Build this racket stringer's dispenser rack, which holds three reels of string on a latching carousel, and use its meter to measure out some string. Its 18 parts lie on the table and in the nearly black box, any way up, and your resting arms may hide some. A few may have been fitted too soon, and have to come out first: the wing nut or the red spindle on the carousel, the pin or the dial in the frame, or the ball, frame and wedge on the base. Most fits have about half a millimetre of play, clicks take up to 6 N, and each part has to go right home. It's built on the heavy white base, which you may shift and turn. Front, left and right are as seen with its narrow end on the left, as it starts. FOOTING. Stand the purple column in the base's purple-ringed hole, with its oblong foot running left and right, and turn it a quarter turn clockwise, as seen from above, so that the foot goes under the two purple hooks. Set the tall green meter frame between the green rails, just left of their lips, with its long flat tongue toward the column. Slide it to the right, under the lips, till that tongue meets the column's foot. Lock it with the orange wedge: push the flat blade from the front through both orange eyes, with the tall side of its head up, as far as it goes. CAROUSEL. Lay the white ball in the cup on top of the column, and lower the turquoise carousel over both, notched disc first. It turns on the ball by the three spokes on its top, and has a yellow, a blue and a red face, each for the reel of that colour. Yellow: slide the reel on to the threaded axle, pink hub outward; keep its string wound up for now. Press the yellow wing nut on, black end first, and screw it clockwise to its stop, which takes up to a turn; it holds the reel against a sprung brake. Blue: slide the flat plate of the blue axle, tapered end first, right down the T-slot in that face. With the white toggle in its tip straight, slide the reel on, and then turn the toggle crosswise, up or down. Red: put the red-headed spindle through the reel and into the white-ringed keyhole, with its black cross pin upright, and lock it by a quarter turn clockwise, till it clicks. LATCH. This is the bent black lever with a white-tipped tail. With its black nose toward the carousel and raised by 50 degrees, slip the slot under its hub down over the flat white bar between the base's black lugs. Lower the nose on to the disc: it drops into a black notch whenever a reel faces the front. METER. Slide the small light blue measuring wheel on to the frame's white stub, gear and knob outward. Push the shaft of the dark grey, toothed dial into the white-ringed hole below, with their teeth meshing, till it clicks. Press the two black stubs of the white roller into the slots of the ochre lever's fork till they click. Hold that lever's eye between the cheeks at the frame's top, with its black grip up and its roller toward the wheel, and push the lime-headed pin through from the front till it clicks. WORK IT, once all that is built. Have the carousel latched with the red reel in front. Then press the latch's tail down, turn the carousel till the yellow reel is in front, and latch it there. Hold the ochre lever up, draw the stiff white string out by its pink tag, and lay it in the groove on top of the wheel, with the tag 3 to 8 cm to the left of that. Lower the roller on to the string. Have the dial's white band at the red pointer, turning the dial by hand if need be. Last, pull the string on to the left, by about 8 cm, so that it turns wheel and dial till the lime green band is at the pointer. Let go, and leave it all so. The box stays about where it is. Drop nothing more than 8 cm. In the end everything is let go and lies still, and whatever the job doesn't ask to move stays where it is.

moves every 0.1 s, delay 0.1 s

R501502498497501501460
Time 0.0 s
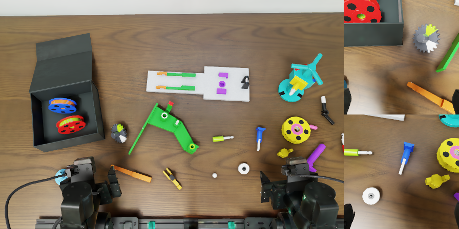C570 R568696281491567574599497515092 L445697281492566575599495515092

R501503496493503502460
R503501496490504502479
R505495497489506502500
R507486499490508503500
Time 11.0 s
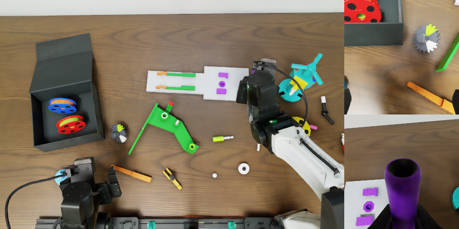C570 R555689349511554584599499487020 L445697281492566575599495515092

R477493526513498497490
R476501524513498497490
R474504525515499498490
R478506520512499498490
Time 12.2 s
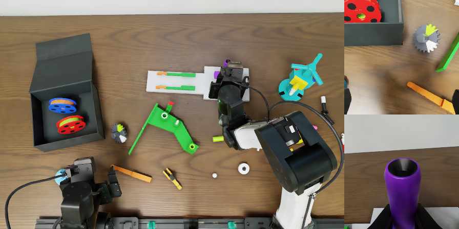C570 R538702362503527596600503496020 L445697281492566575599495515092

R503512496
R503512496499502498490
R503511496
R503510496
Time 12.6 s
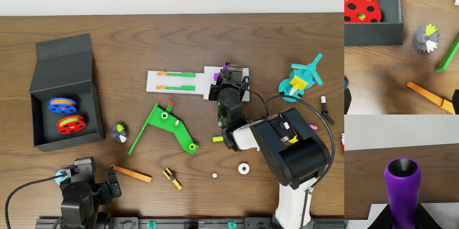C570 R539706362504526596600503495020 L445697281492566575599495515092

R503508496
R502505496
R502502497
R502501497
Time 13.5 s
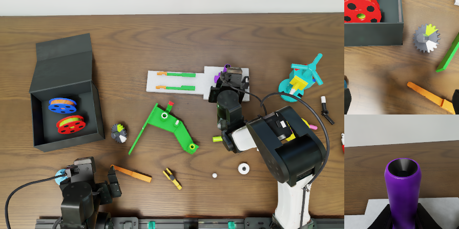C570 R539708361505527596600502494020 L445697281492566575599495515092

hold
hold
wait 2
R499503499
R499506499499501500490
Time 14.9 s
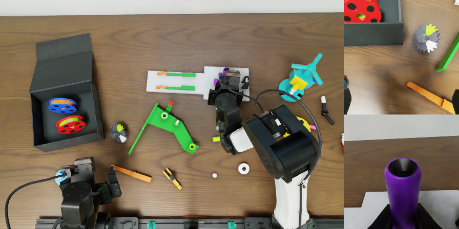C570 R539712360507527596600500493020 L445697281492566575599495515092

hold
R500501501
R500503501500501501490
R500507500
R500508500
R500508500
R500508500
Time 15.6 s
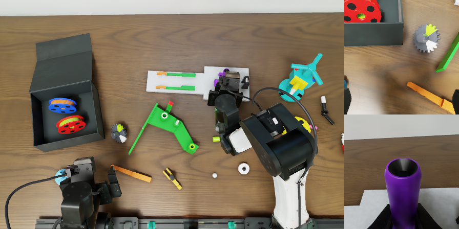C570 R539713360507527596600500492020 L445697281492566575599495515092

R500510499497500500490
R500513498496500499490
R500512498496500499490
R500512498496500499490
R500512498496500499490
R500512498496500499490
R500512498496500499490
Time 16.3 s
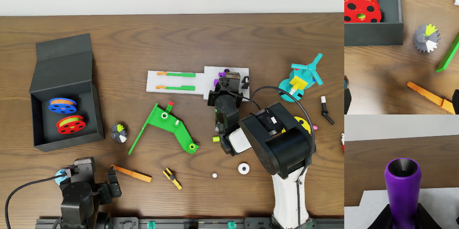C570 R539713360507526596600501492020 L445697281492566575599495515092

R500511497496500499490
R500509497
R500507497
R500506497
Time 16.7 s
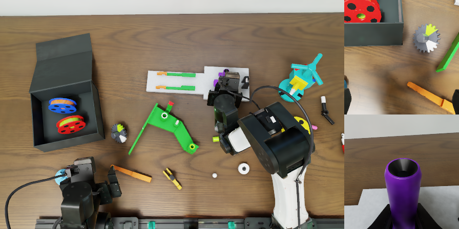C570 R539714360508527596600501492020 L445697281492566575599495515092

R500505497
R500505497
R500496502501500501490
R501487507504501502490
R501488506504501502514
R501488506504501502514
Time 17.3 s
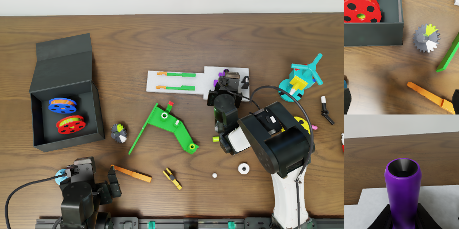C570 R539715360508528596600501491020 L445697281492566575599495515092

R501488506504501502512
R501488506504501502500
R501488506504501502500
R500488506503501502500
R499491504502500501500
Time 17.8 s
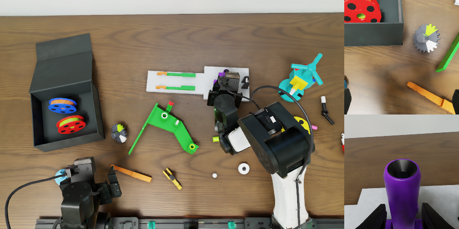C570 R539714360508527596600501491033 L445697281492566575599495515092

R498495501
R498499498500499499500
R499502497499499499500
R500504496
R500504496
R500504496
R500505496
R500505496
R500505496
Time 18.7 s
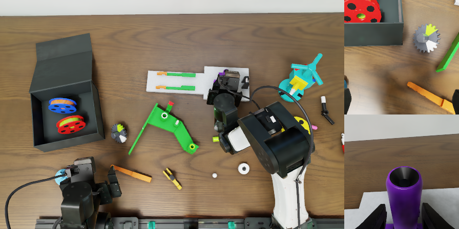C570 R539714361508526596600502491033 L445697281492566575599495515092

R500506496497499498500
R500504497
R500503498
hold
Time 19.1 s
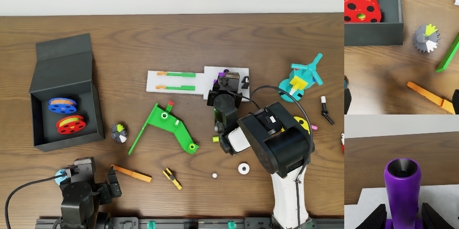C570 R539715360508528596600501491033 L445697281492566575599495515092

hold
hold
hold
R499498500
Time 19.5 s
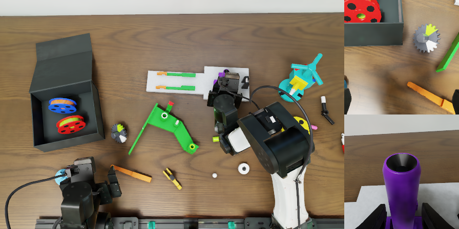C570 R539715360508529595600500491033 L445697281492566575599495515092

R499498501
R497487492503500502500
R496477483505500503500
R495464472505501503500
R497452468505502503500
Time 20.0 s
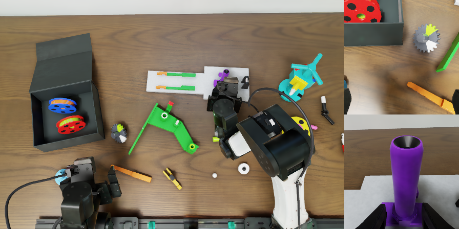C570 R538715355506530595600499494033 L445697281492566575599495515092

R501446464503503502500
R505444461502503501500
R503438472502500500500
R498434484502497500500
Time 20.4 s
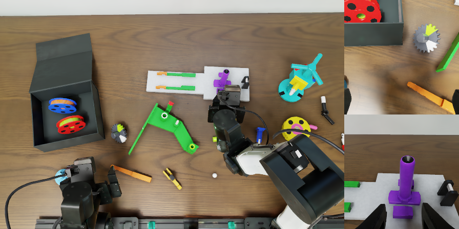C570 R537703343505532595600496496033 L445697281492566575599495515092

R504444501498497496517
R509452514495497493517
R506455525494494492509
R506457528493492492500
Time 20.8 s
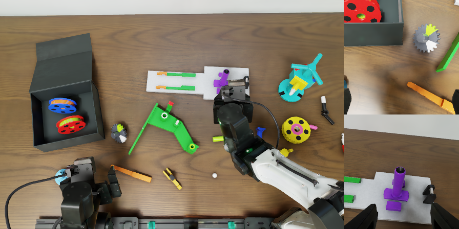C570 R540690338506543590599485501049 L445697281492566575599495515092

R502466525491490492500
R501475522489489492500
R501480519487488492500
R502483519485488492500
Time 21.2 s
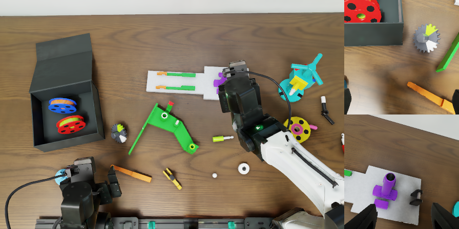C570 R542684343505558581596474513050 L445697281492566575599495515092

R502487520484487493500
R501488521484486494500
R501488521484486496500
R500487522484486498500
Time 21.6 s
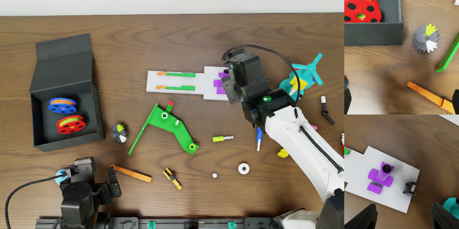C570 R544684346503576565590469531050 L445697281492566575599495515092

R500487521485486501500
R499488520485486503500
R497492517485486505500
R496495517485486507500
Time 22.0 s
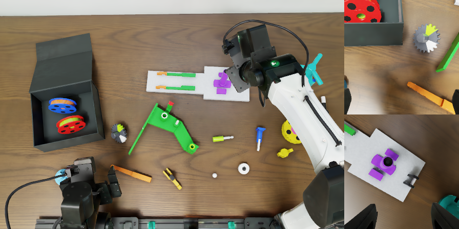C570 R546682349498589545584477549050 L445697281492566575599495515092

R494505517485487508500
R492515518485487510500
R487526517490490509500
R486529516495493507500
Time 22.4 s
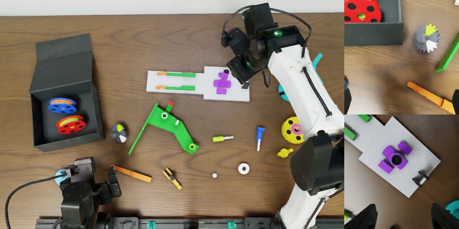C570 R545686352490596525578492562050 L445697281492566575599495515092

R487526514498496506500
R489522512498497504500
R493517508498498503500
R495515508
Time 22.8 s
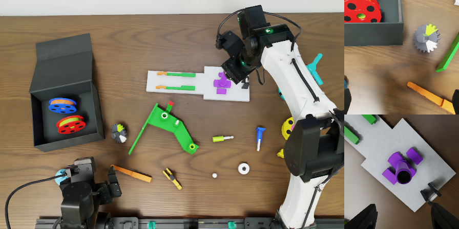C570 R542695354485597519575499566050 L445697281492566575599495515092

R495512509
R495513508
R496516505
R496518502
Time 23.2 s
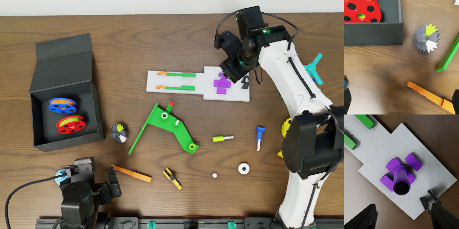C570 R541697357484596521575498566050 L445697281492566575599495515092

R496518502
R496518502
R496517502
R497514501
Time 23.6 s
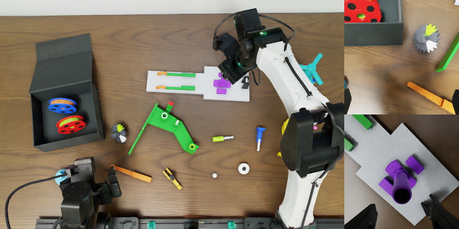C570 R541700357484596521575498567050 L445697281492566575599495515092

R497511501
R498509501
R498508501
R498508501
R498508501
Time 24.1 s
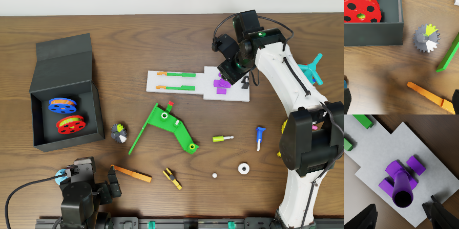C570 R540701357484597520574498567050 L445697281492566575599495515092

R498507501
R499505500
R499501500
hold
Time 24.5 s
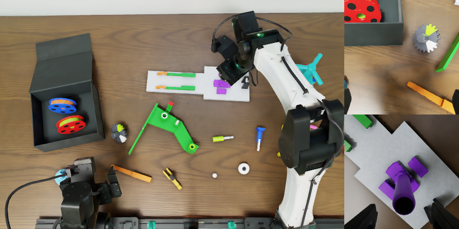C570 R540703357483597519574500567050 L445697281492566575599495515092

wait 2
R499505502500503500500
R498510503499504500500
R498514502498504499500
R499512500498503499500
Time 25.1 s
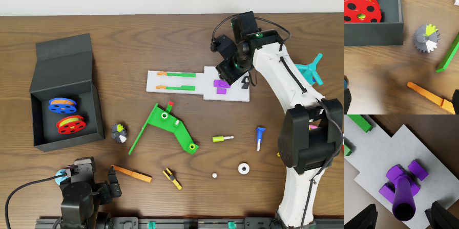C570 R539705358483597520575500566050 L445697281492566575599495515092

R500509501
R501507502
R501509502
R501510501
